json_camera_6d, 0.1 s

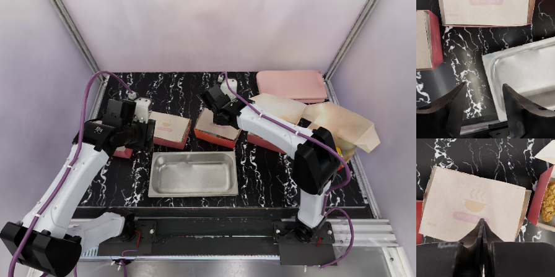R 61 -82 864, 8 -26 96, 100 7 -7, 0. L -215 12 764, 15 -8 99, 97 20 -13, 49. Camera 853, -1 -51 -86
{"right": {"position": [0.061, -0.082, 0.864], "rotation": [0.052, -0.962, -0.266, 0.995, 0.073, -0.068], "gripper": 0.000}, "left": {"position": [-0.215, 0.012, 0.764], "rotation": [0.186, -0.977, -0.104, 0.971, 0.199, -0.132], "gripper": 0.049}}

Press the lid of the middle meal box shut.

{"right": {"position": [0.053, -0.054, 0.883], "rotation": [0.067, -0.954, -0.292, 0.994, 0.089, -0.063], "gripper": 0.000}, "left": {"position": [-0.215, 0.012, 0.765], "rotation": [0.187, -0.977, -0.102, 0.971, 0.199, -0.132], "gripper": 0.050}}
